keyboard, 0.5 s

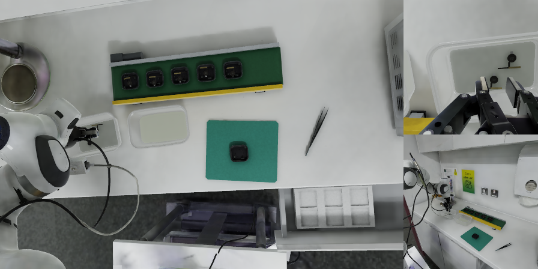R -474 861 -11, 1 100 -1, -100 1 -9, 31. Camera 917, -17 99 -1, 99 17 0

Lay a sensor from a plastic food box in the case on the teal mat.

> f18 x1
